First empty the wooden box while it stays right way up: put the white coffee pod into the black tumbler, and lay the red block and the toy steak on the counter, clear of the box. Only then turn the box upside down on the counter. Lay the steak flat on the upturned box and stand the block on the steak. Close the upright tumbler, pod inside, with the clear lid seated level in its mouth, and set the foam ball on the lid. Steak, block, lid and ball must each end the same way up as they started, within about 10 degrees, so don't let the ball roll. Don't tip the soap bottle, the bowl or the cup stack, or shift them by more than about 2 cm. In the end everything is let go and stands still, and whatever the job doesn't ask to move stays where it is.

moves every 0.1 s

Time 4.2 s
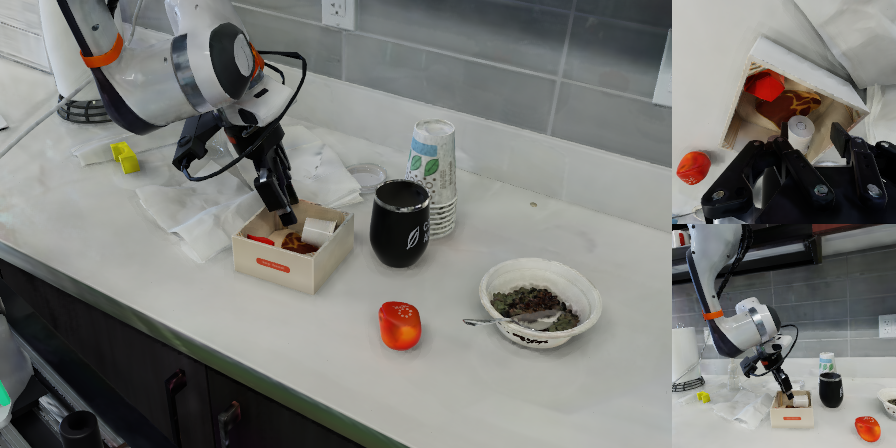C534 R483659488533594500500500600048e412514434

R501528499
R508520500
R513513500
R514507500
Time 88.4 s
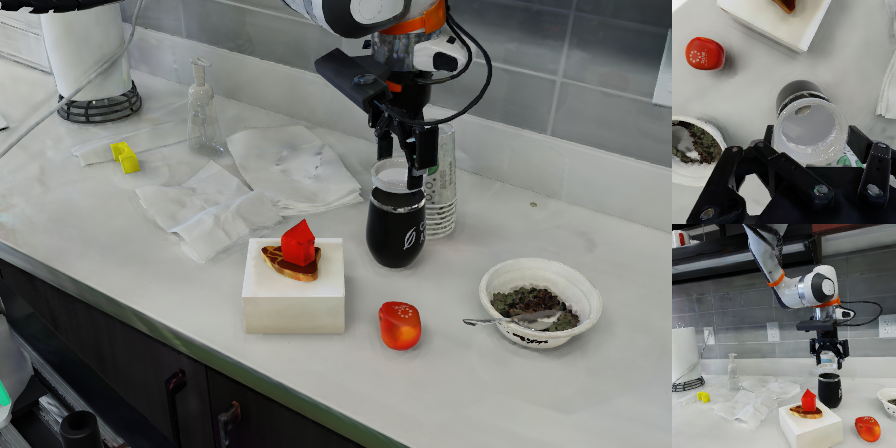C534 R522639482501600501457500590077e427520431

R499501501
hold
hold
hold
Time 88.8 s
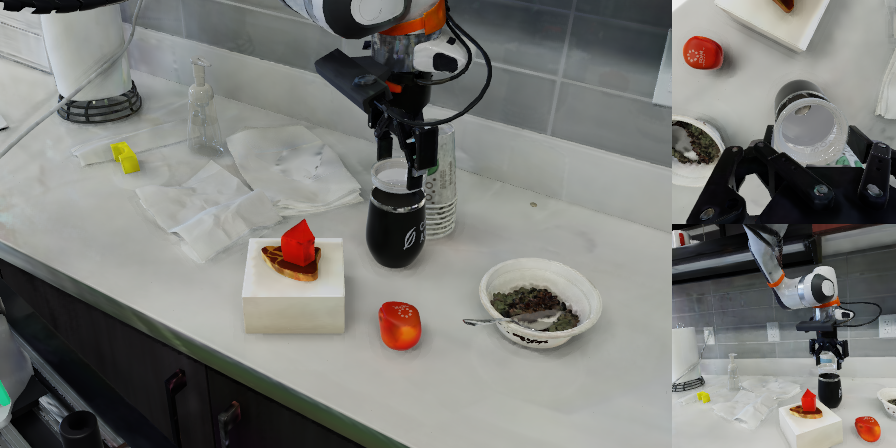C534 R522640482500600500457500590077e428520431

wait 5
R499505500
R500511501
R500514501
R501516501
R502516502
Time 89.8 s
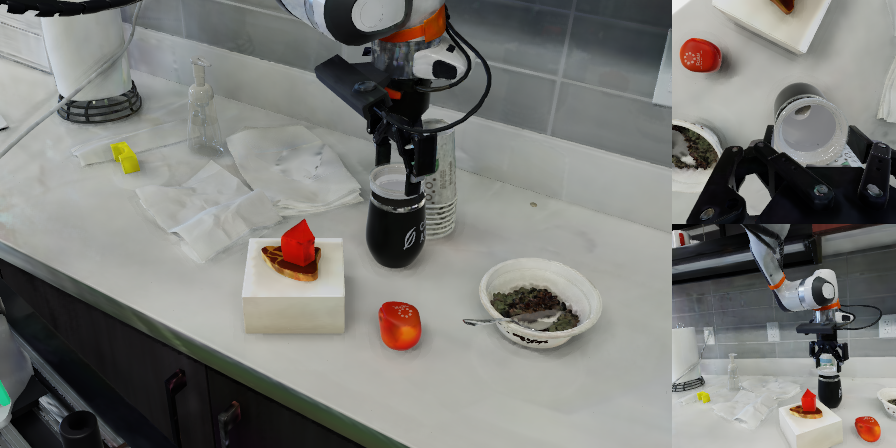C534 R521642482499600500457500590077e429521432

R503515502
R503514501
R503513501
R503509500
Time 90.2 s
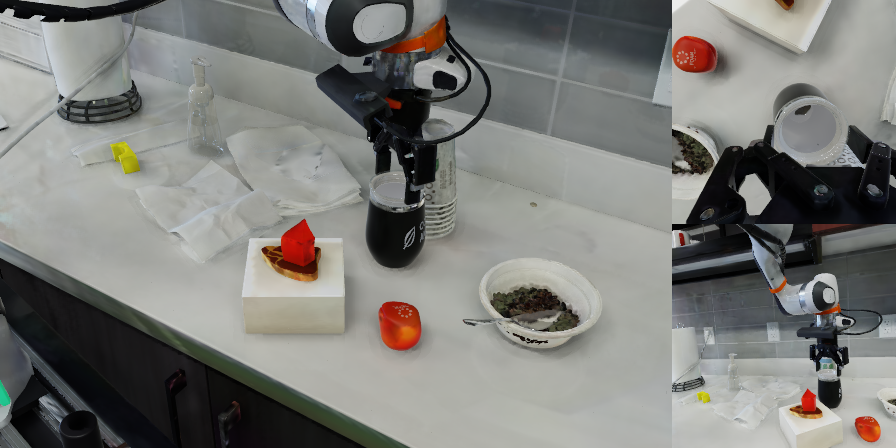C534 R521646482499600500457499590077e430522432

R502507500
R502504500
R502503501
R502503501
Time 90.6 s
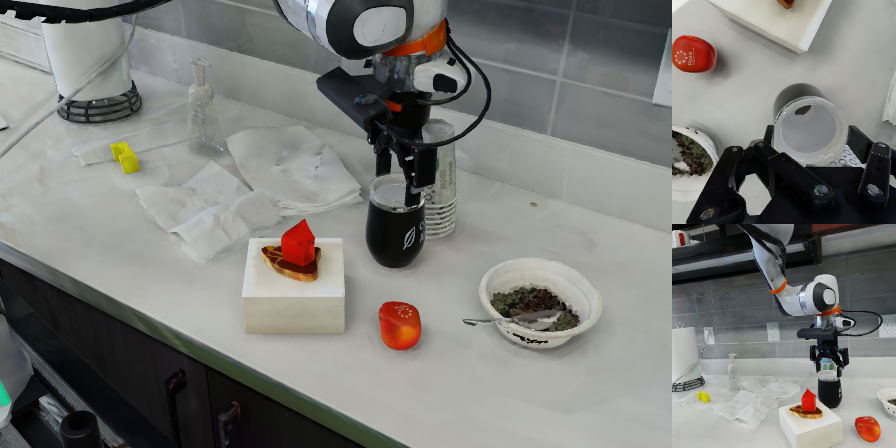C534 R521646482499600501457499590077e431522432

R502503501
R501503500
R501503499
R500502498
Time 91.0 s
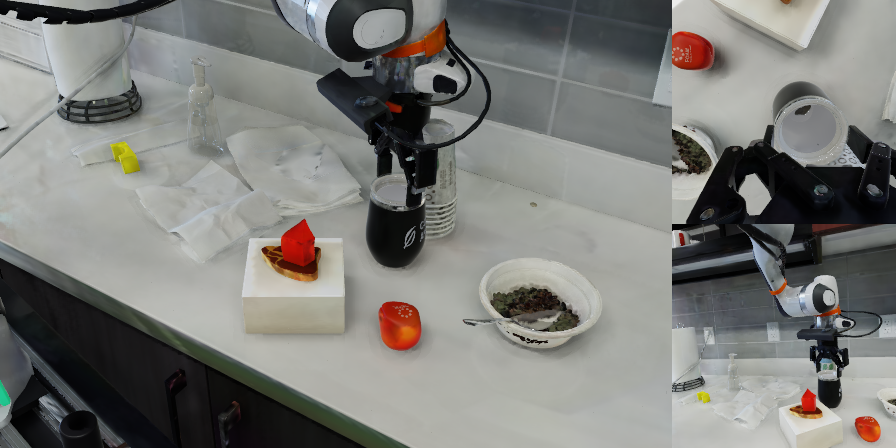C534 R522647483500600501457499590077e431522433

R500501498
hold
hold
hold
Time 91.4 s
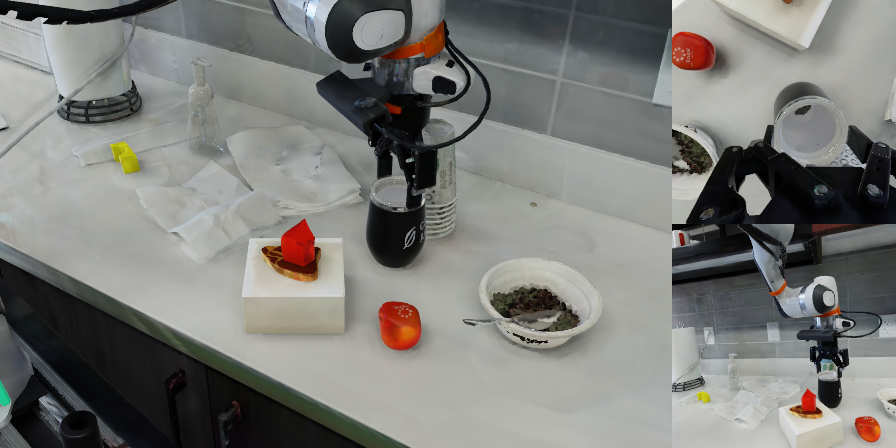C534 R522647483500600500457500590077e431522433

hold
R499499499500500500514
R500499499500500500507
R500499499500500500507
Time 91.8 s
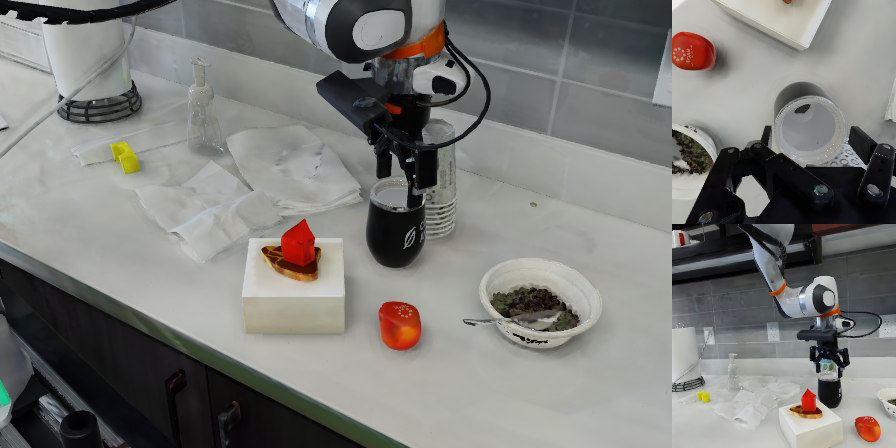C534 R522647483500600500457500590083e431522433

R499499499
R499491499
R499484499
R499479489500502500500
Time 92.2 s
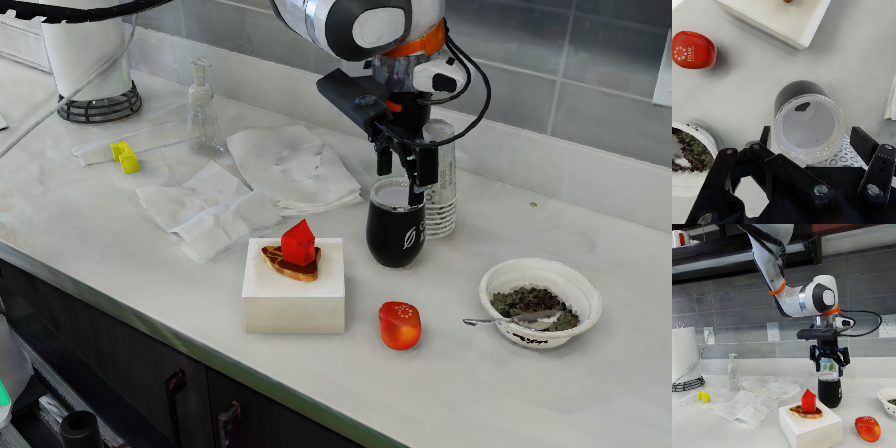C534 R522646483501600501457500590084e430522432

R497476479500504501500
R494480458500508502500
R491485442500512503500
R489494428501516503500
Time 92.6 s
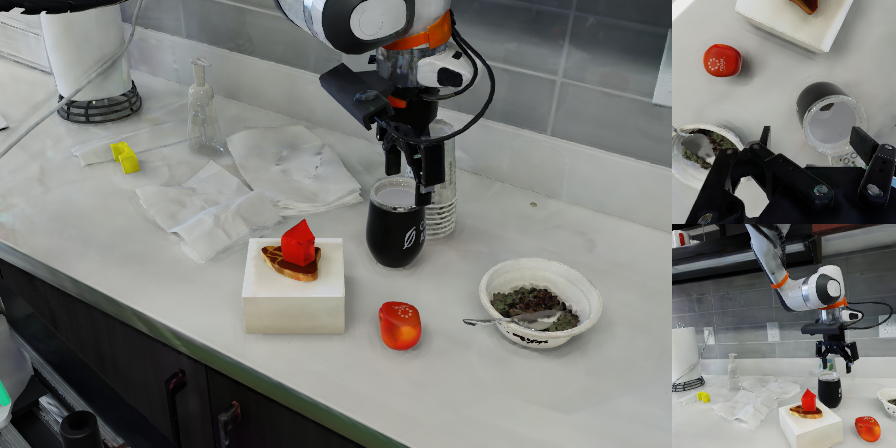C534 R524641471503600499464502593084e427519429

R486500422501519503500
R486510423502520503500
R487518428503521501500
R489526444503518501500
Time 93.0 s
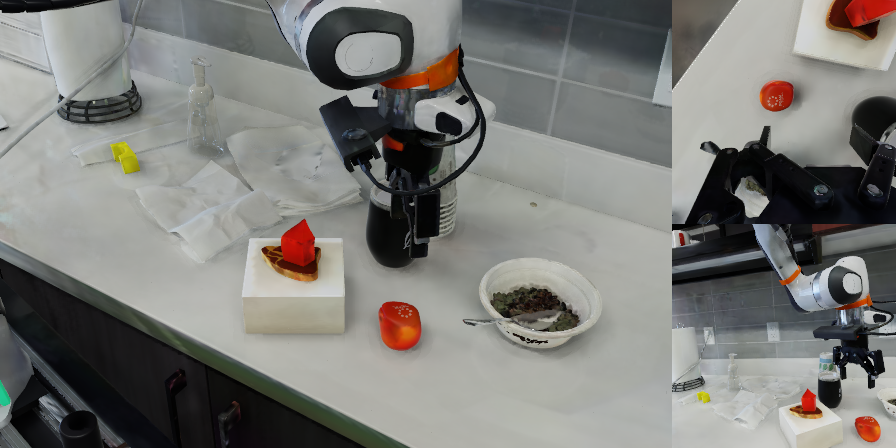C534 R523644449501600498481502598084e424517424

R490532458503514501500
R493529477503510501500
R496526491503507500500
R499518500503504500500
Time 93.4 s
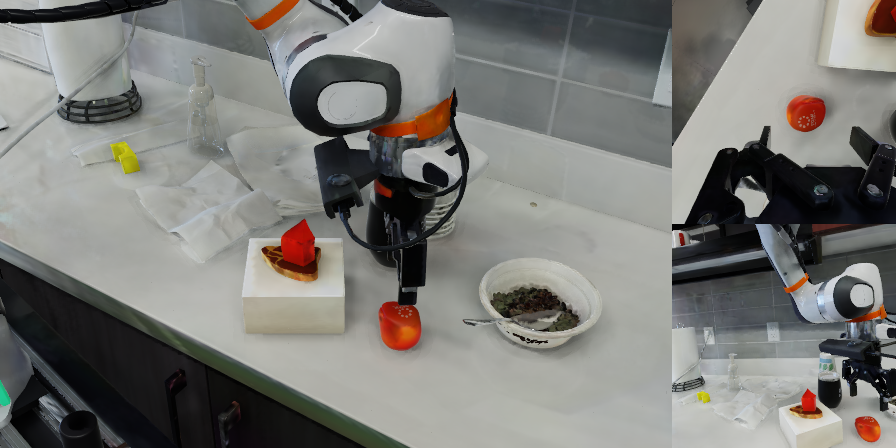C534 R520652437501600498492502600084e425517422

R501511503503503501500
R501505503502502501500
R502502503502502501500
R502502503
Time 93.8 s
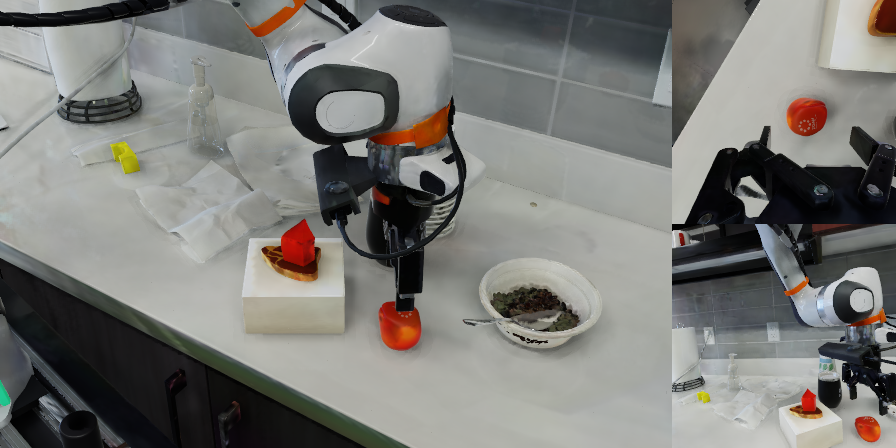C534 R520654437501600498493502600084e426518422

R502502503
R502502503
R503501502
R503501502
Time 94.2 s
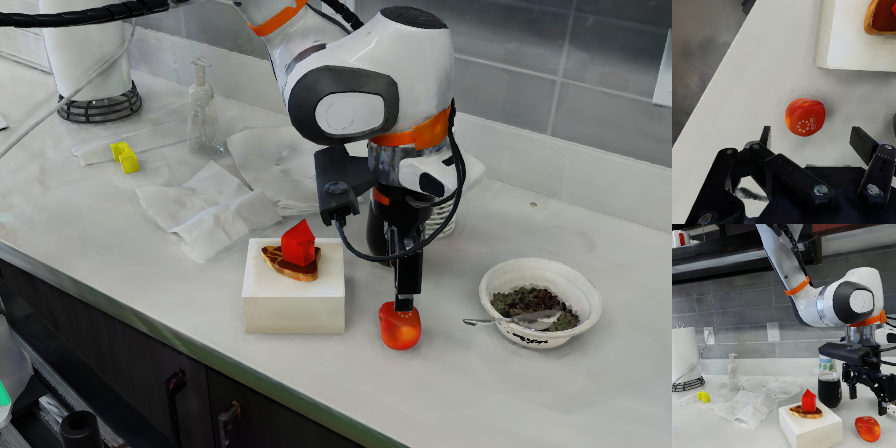C534 R520654437500600499495501600084e427518422

R503501501
hold
hold
hold
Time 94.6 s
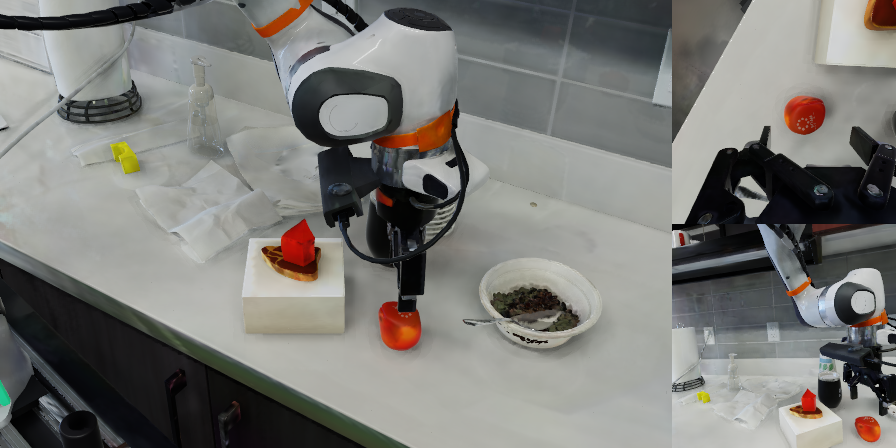C534 R521655437500600500495500600084e427519422

hold
R498499500
R498499500
R498499500
R498499500
R498499500
R498508499500498500492
